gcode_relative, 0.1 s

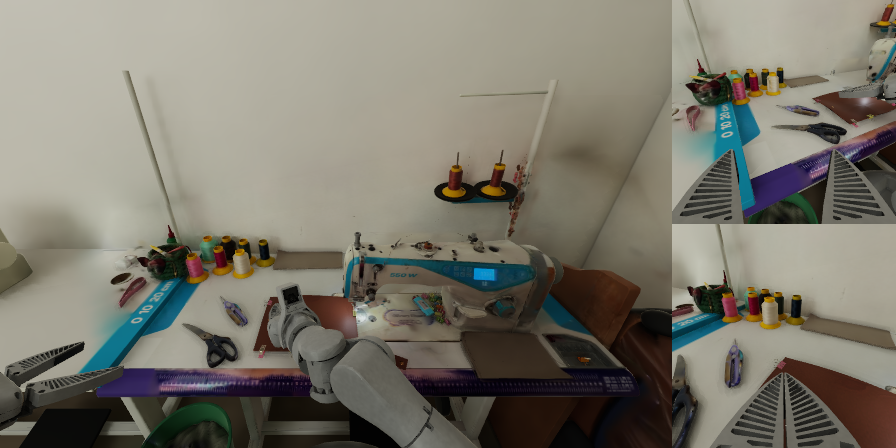R 417 176 61, 80 41 -44, 46 -89 0, 0. L 230 489 109, 80 -37 -47, -42 -91 0, 119. Base. Camera -123 24 582, 89 0 -45, 0 -100 0

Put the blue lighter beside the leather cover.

T1 G91 G1 X-1.2 Y-5.4 Z0.2 A0.0 B-0.1 C-0.5 S0.3
T2 G91 G1 X0.0 Y0.0 Z0.0 A0.0 B0.0 C0.0 S119.1
